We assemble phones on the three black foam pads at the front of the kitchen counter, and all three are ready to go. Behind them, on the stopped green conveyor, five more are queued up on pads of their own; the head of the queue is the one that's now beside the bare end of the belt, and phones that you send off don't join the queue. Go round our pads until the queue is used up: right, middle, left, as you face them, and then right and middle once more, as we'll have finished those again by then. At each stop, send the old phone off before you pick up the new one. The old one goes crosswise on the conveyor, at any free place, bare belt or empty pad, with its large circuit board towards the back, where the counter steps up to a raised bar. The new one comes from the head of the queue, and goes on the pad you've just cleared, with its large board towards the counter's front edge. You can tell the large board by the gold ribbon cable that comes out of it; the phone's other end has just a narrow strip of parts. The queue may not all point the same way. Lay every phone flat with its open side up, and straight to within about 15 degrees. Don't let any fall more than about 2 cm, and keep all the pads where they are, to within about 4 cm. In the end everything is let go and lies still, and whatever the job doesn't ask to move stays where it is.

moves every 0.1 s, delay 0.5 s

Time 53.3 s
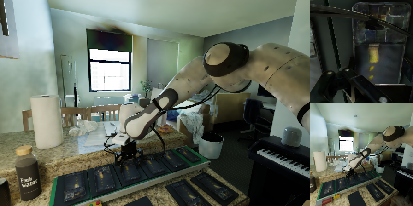C512 R467621421500600500592500539076e556492377

R523489458498556499490
R525492456499564499490
R526491456500568498490
R526489456501570498490
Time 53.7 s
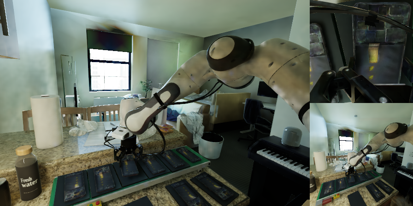C512 R466613420499600501597501526076e558486375

R525487456502570498490
R525486456502571498490
R524485457502571499490
R524485458502571499490
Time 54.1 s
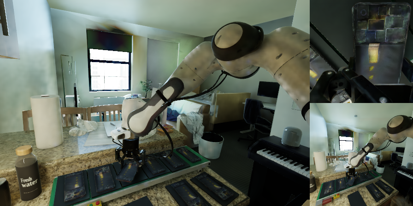C512 R471614409499600498597501474076e559479370

R523485458502571499490
R523486458501571499490
R521486458501571500490
R520486459502569500490
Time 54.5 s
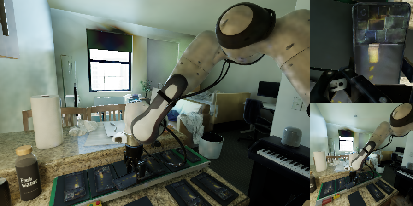C512 R478614394500600498548498412076e556470359

R520486460502567500490
R516489466502558500490
R513491471501549501490
R508504482501534501490
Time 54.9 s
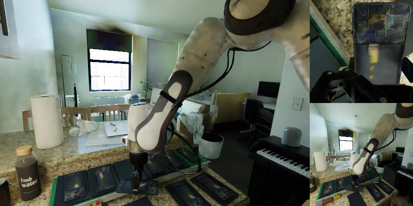C512 R484614382501600498486499401076e554463350

R505516490501522501490
R501530497501513501490
R498542501500507500490
R495545502500504500490e469532516
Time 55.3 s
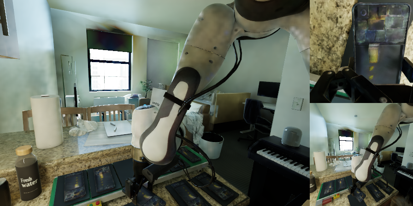C512 R489614370501600499429500430076e553459340

R492544504
R489534506
R488526508
R488516509
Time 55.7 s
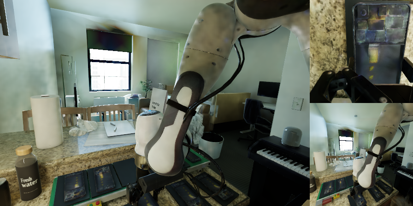C512 R493618366500600500415500448076e551460338

R489510509
R489506508
R490503508
R491502508
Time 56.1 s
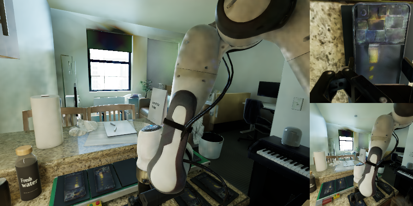C512 R494630364500600499413499450076e544467341

R491501507
R491501507
R491502507
R493502506
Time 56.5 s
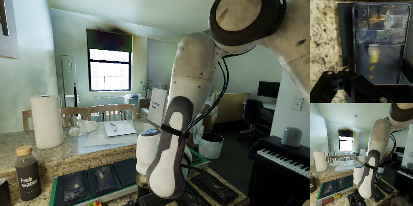C512 R493633365500600499413499450076e542470343

R496502503
R498502501
hold
hold
R502499499
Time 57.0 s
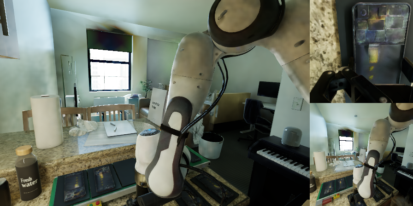C512 R492633366499600500413499450076e542470343

R502498500
R502498500
R501498500
R501498500
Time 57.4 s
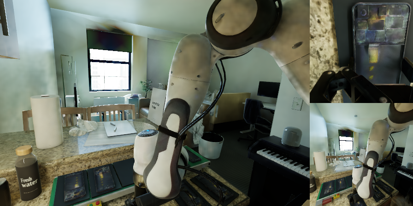C512 R490634367499600500413499450076e541471343

R501498500
R501498500
R501498500500500500514
R501498500500500500513
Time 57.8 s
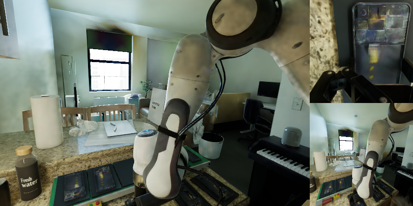C512 R491634367500600500413500450076e541471343

R501490500500500500513
R501482499500500500506
R504470501
R508462502
R523468507
R537477513
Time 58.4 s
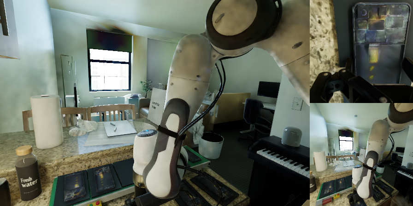C512 R491634367500600500413500450086e541471342

R556488523
R570495530499497501500
R577498537499496502500
R580498539500496503500
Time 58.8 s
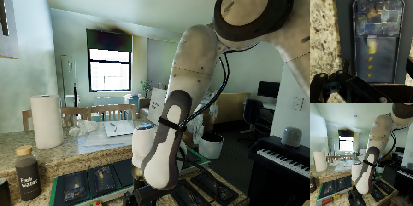C512 R490627368501600501413501450089e545467341

R579497539500496503500
R577496538501496504500
R574495538501496504500
R573495538501496504500
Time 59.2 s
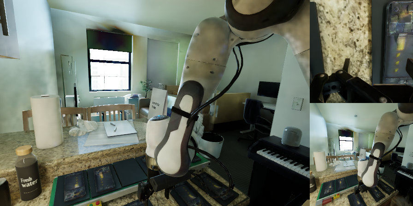C512 R505623376503600500412502452089e553462344

R572496538501496504500
R572496539502496504500
R567497537502495504500
R562498535502495504500
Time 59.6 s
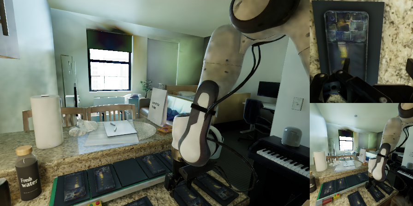C512 R531624390503600499413502451089e564459353

R547501529502496504500
R534505525502496503500
R516516517502496503500
R503526511501496503500
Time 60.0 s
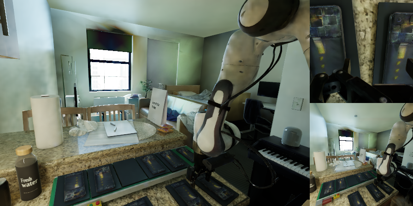C512 R555623403503600498413502451089e577459359

R496532507501496503500
R495534506502497503500
R496529507502497503500
R496524507502497502500
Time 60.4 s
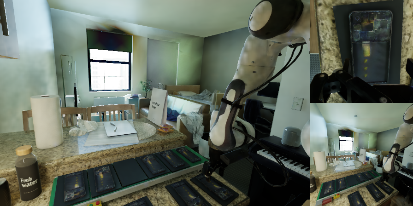C512 R573622412502600499413501450089e587459363

R495516507503497502500
R495511508503497502500
R495508507503497502500
R496506506503497502500
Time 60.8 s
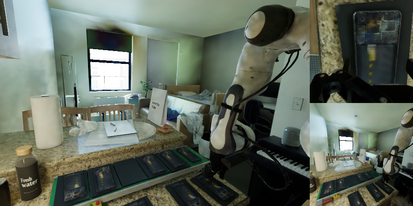C512 R574628412502600498414500449089e588463368

R496506506503497502500
R496506505503497502500
R497506504502498501500
R498505502
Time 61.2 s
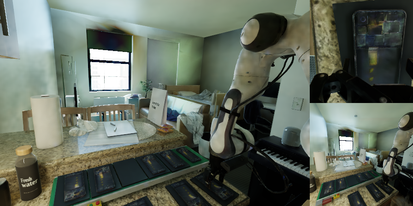C512 R574632412501600497414500449089e587466371

R499503502
hold
hold
hold
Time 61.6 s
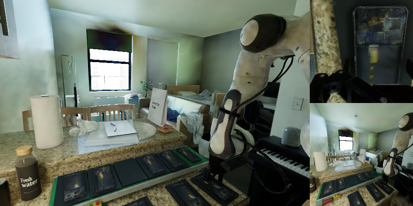C512 R573632413501600499415500448089e587466371

hold
hold
hold
hold
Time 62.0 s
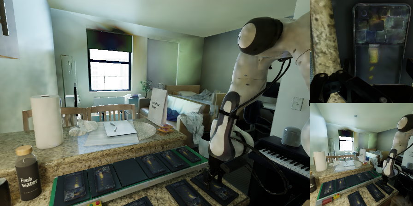C512 R573634414500600500415500447089e587468372

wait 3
R500499499500500500474
R500499499500500500474
R500498499500500500476
R500498499500500500485
R500490499500500500487
R500481499500500500487
R500458498500500500487
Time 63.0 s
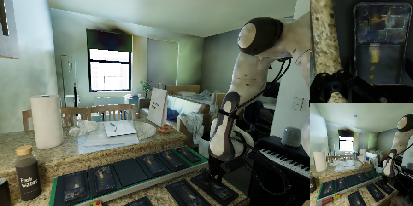C512 R573634414500600500415500447082e587468372

R499438496
R492431495499493500490
R488432494499486500490
R473451493499472499490
R460471494499461499490
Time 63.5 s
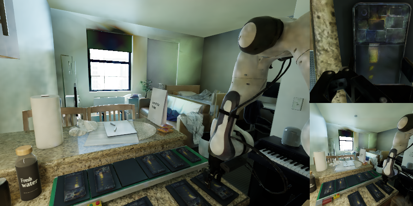C512 R573632415500600501415501447076e587466371

R445487496499449499490
R435496499499440499490
R429499506499436498490
R425501511499434499490
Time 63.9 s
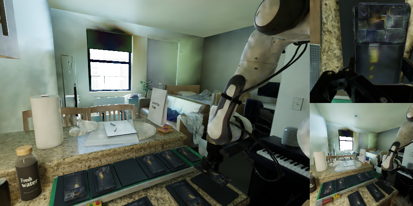C512 R568616416499600501420500440076e590456360

R422504513499433499490
R421506515499432499490
R420507515499432499490
R419507516499433499490
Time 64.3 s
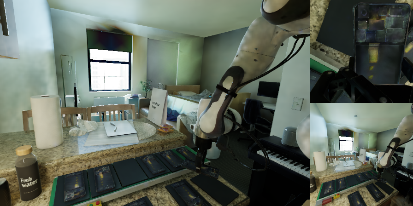C512 R551610414499600501460501408076e588454355

R418507517499433500490
R417506518499433500490
R417506518499433500490
R417507519499433500490
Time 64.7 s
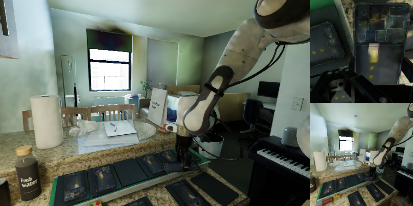C512 R529609414500600501529501404076e584458360

R417507519499434500490
R418507520499436500490
R428510519499445501490
R438512519499453501490
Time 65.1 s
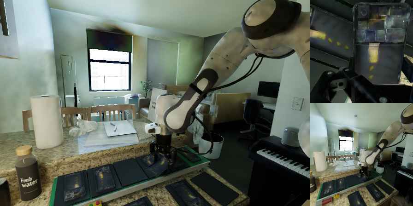C512 R505609415500600500584500446076e579466368

R456520518500467501490
R471525518500479500490
R484527516500489500490
R492526515500495500490
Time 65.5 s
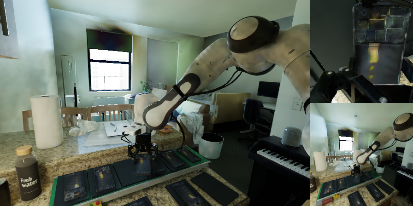C512 R482609416501600500599499512076e571477375

R496521515
R497516514
R497511514
R497508513
